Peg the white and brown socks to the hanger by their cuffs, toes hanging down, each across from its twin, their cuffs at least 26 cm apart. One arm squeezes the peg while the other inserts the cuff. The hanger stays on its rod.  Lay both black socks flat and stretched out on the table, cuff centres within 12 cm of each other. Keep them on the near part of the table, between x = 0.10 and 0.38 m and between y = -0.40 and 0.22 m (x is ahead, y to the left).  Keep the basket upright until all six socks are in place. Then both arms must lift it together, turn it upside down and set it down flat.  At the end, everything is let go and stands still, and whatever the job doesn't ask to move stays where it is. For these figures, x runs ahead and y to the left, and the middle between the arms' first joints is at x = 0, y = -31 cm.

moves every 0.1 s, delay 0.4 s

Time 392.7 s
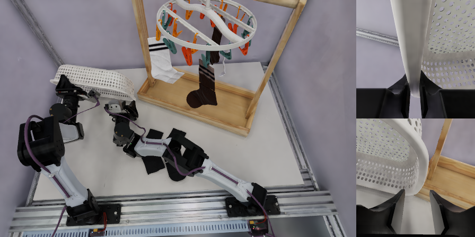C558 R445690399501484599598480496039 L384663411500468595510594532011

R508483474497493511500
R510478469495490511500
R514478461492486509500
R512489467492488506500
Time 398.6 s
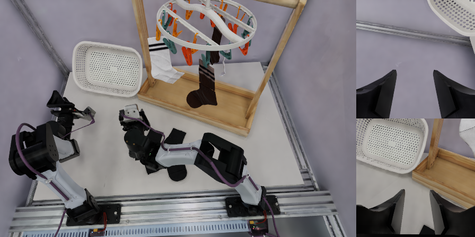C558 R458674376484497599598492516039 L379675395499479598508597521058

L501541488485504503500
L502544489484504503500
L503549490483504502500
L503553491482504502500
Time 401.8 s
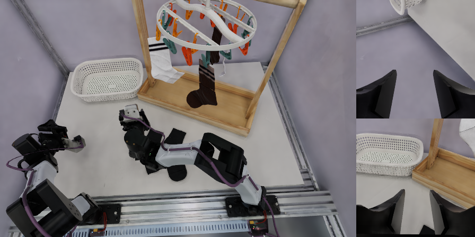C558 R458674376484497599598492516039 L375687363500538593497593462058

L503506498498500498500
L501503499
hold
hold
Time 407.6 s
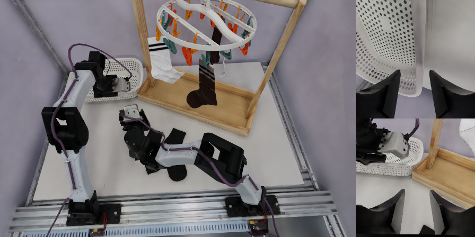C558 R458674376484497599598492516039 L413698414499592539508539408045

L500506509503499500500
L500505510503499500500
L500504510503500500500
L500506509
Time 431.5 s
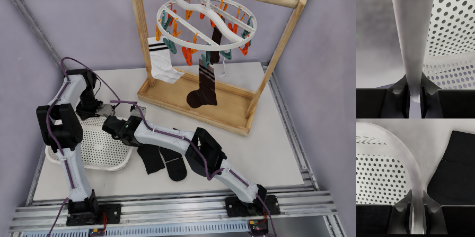C558 R450710357490584553598518490012 L392707383484598486490485402010

R507462518515499496500 L502439513528500496491
R507461520515499497500 L503446513527500494491
R509461521515499496500 L505449514527500493491
R509461523516499496500 L506448517528501493491
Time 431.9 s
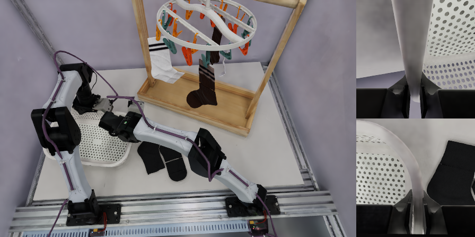C558 R451702360491580559598516492012 L393696386484599498489497401010

R509460526516499496500 L506447519530501493491
R509461528516499496500 L505446520531501494491
R509461530517499497500 L505446522532501494491
R509461533517499497500 L505447524533502493491
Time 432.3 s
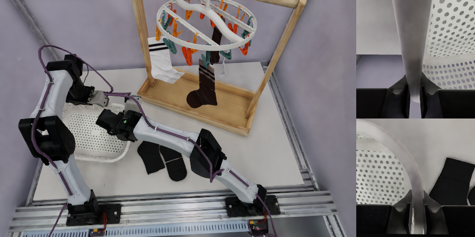C558 R451696364492573568599515495012 L392685389485597517490516402010

R510461535517499497500 L506448526534502493491
R509462536518500497500 L506449526534502493491
R509463537518500497500 L505450527534502494491
R509463537519500497500 L505450527535502494491
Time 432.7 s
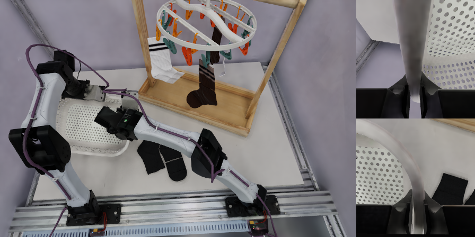C558 R451689371493562578599511500012 L393674393488591539491538408010

R508463538519500497500 L505450527536502494491
R508462538520500498500 L504449527538502494491
R507461538520500498500 L504446527539503494491
R506461539522501498500 L502445527540503495491
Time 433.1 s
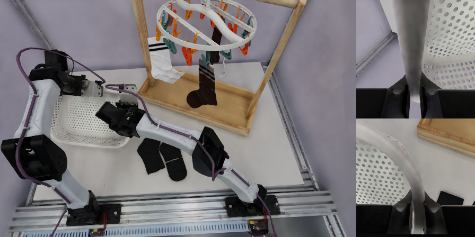C558 R451685378493553584600508503012 L392667397491583555493555417010

R505459540523501498500 L502444527540503495491
R503460540523501498500 L501445526541504496491
R502462539524501499500 L500446524542504496491
R499466537524501499500 L497450521542503497491
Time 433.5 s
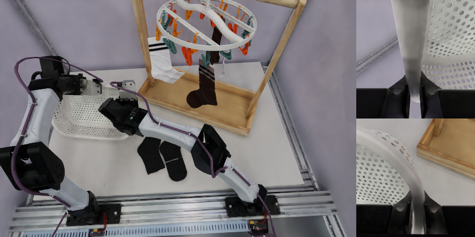C558 R451683387493541591600502507012 L392664401493568573497573432010

R496472536525502500500 L494454517541503498491
R493475533525502501500 L492457514542503499491
R492475531525502501500 L492457511543503500491
R493475527525502501500 L492458507544503500491
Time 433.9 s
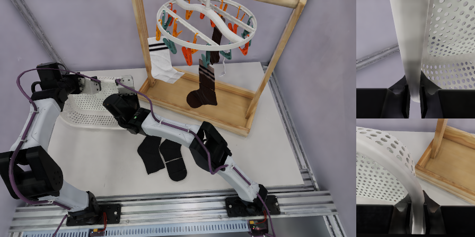C558 R452679397493526596599495509011 L391661406496549587502587451010

R493475524525502502500 L492458505544504501491
R492476520525503501500 L490462501545504501491
R490476517524503501500 L489466497545504501491
R489480511520502500500 L488473494537504500491
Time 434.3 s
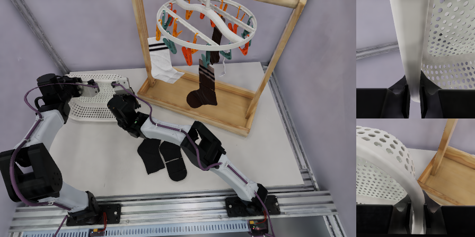C558 R449681404492512599599489509011 L387663408495532595506595468010

R489483507515502500500 L487479492530504500491
R493485503510501500500 L491483492521503500490
R495489501507500501500 L494487491515502501490
R499495500505500502500 L498493491512501501491
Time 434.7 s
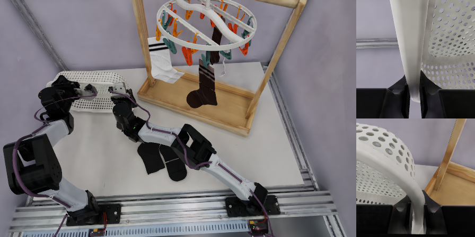C558 R444682410493490599599487506012 L382663410495502600506600499011

R499501500504499503500 L498499491510500501491
R499500500503499503500 L498499492509500501491
R498503500503499503500 L497504492507500501491
R498506500503499502500 L497508492505500500491
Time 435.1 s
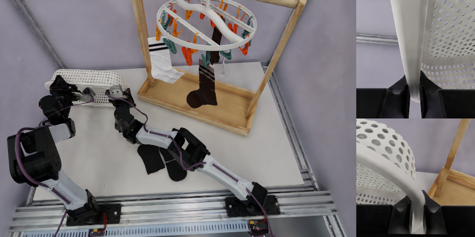C558 R442682412494483598599484503011 L380663410498488599507599512011

R498508500503499502500 L496510492504499500491
R498507500502499502500 L496512493503499499491
R497508500 L495515493
R497510500 L495517493
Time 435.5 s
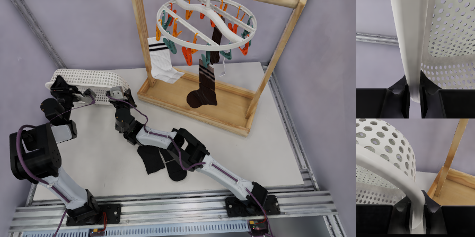C558 R442684412495482598599485502011 L380663409499483598505598517010

R497510500 L495519493
R497510500 L494520494499498498491
R497511500 L494522494498498498491
R497511500 L494521494497498498491
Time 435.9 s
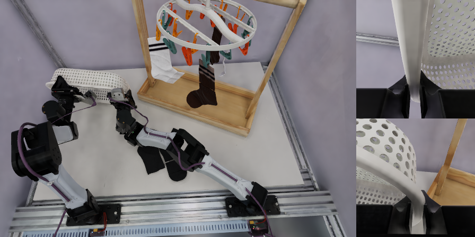C558 R443685412495481598599486502011 L381663409500479598504598521010

R497510500 L494521494497498498491
R496510500 L494521495496498498491
R496510500 L494521495496498498491
R496510500 L493521495496498498491
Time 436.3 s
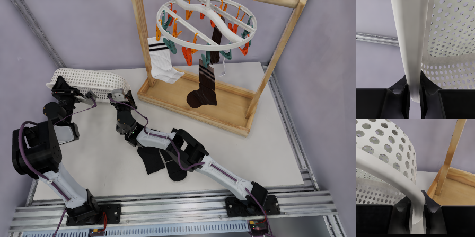C558 R443686412496480598599486502011 L381663409501476597504597523010

R496510500 L493521495496498498491
R496510501 L494520495496498498491
R497509501 L494520496495498498491
R497509501 L494520497495498498491
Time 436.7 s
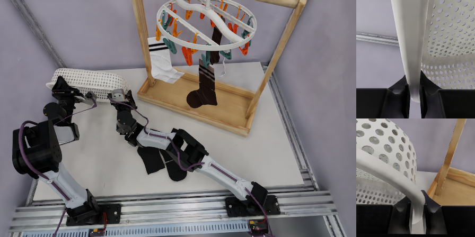C558 R443686412496480598599486502011 L381663409501476597504597524010

R497509501 L495520497495498498491
R497509501 L495520497495498498491
R498509501 L495519498495499498491
R498508500 L495519498495499498491
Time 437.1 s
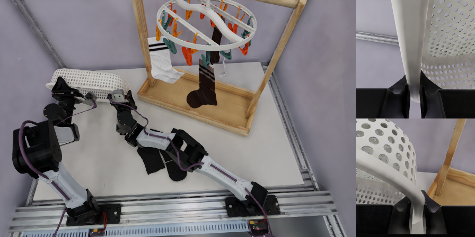C558 R443686411496479598599486501011 L381663408501475597504597525010

R498508501 L496519499494499498491
R498508500 L496519499494499498491
R498508500 L497514500494499498508
R498508501 L498508501495499498500
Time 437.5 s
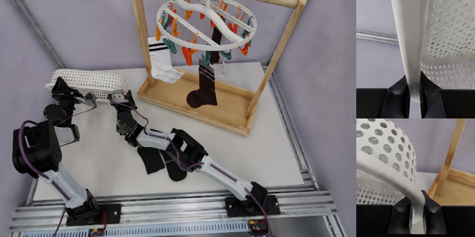C558 R443686411495479598599486502012 L381663408500475597504597525010

R498508500 L498508501495499498500
R498508501 L498508501495499498500
R498508500 L498508501495499498500
R498508501 L498508501495499498500
R498508501 L498508500495499498500
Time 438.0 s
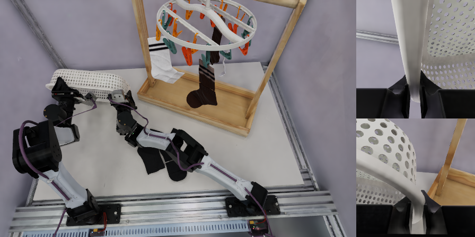C558 R442686411495479598599486502012 L381663408500475597504597525010

R498508501 L498508501495499498500
R498508500 L498508501495499498500
R498508500 L498508500496499498500
R498508498 L497509497495499499500
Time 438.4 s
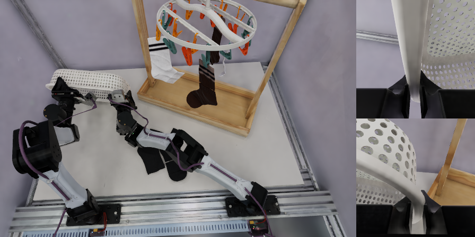C558 R442686411495479598599486502012 L381663408500475597504597525010

R498509496 L497509494495499499500
R498509491499500499500 L497511487494500500500
R498510486499501498500 L497513480493500500500
R498510482499502497500 L497514476492501501500
R499509481499504496500 L497514475492501501500
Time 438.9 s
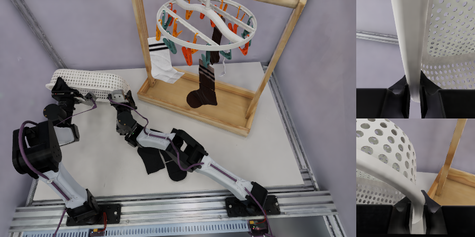C558 R442686412495479598599486502012 L381663408500475597504597524010

R500510479498505496500 L497516475492501500500
R500509479499505497500 L498515476492501500508
R501509479499505497500 L499516478492502500500
R503511480498506497500 L500519478491502500500
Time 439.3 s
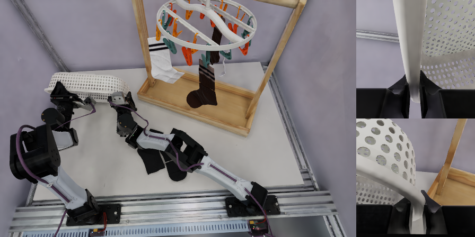C558 R442687410495478597599486502012 L380666402500479598503598521011

R505513481498507496500 L501523479490503500500
R506515482497507496500 L503525480489503499508
R508515486497507495500 L504526485489503498500
R509516488496508495500 L505527488489503498500
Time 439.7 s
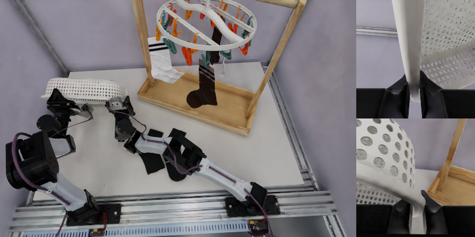C558 R440688405494476597599486502012 L378668395499483599502599517012

R510517489495508495500 L506528490488504498508
R510518489495508494500 L505530490488504497500
R510519489495509495500 L505531490488504497500
R510519490494509495500 L506531491488503496508
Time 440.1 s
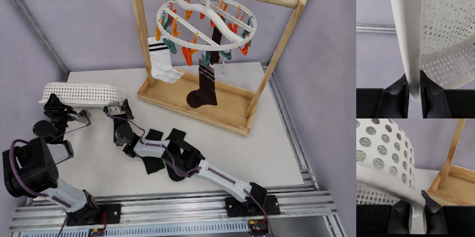C558 R439688401494474596599486502012 L377668389498485599500599515014

R510519491494509495500 L506533492488503496500
R510520491493509495500 L505534491487503495500
R510520491493509495500 L505534493487503495500
R510520492493509495500 L505533494488503494500
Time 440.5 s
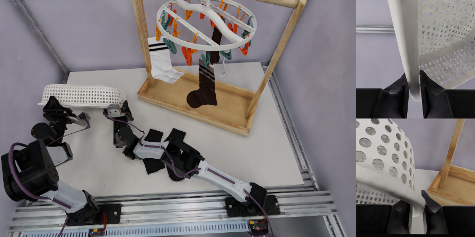C558 R439689399494473596599486502012 L377669387499487599498599513015

R510520494493509495500 L506533496488502494508
R510520494493509495500 L506532497488502494500
R510520494493509495500 L506532497488502494500
R510520495492509495500 L506532497488502493500
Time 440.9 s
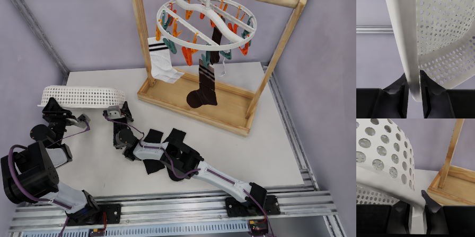C558 R439689398494472596599487502013 L377670385500488599497599512016

R510520495492509495500 L506532498488502493500
R510520495492509495500 L506532498489502493500
R510520495492509495500 L506532498489502493500
R508516496493507495500 L505525498491502494514
